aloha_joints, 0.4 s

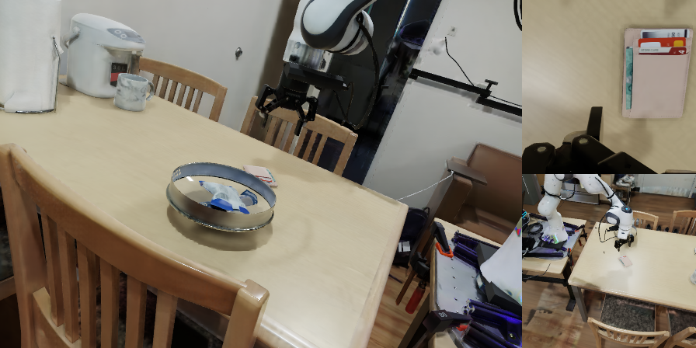R joints 3 23 -13 -120 8 142 35, 576 -109 137, 0 0 -100, 77 64 0, 90. Camera 295 729 363, 31 -88 -37, -87 -42 27
[0.047, 0.395, -0.235, -2.086, 0.138, 2.470, 0.612, 1.00]

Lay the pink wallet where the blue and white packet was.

[0.048, 0.395, -0.237, -2.088, 0.137, 2.470, 0.617, 1.00]
